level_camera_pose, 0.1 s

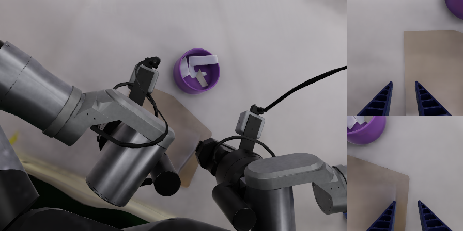R 357 795 65, 11 91 41, 94 3 -33, 34. L 165 797 129, 16 91 39, 95 -3 -32, 34. Camera 840, 32 94 15, 95 -32 0
R589699266511591541594503467034 L541699282516591539595497468034

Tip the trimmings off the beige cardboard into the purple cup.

R593689272508589545594508467047 L543689290521589541594492468047
